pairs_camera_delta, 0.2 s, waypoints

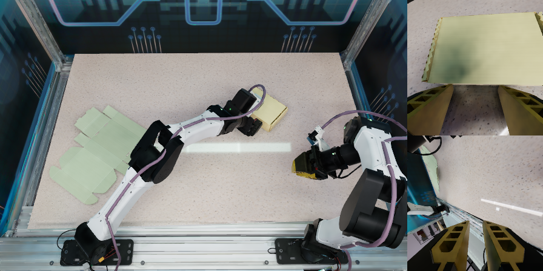R 268 102 895, -68 35 64, 73 38 56, 20. L 154 -63 1120, 42 -8 90, 74 60 -29, 74. Camera 951, 0 -50 -86

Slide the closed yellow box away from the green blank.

R: grip=-1 | L: position x=+19 y=-8 z=-3 rotation rx=-0.3 ry=+4.3 rz=+1.0 grip=+1
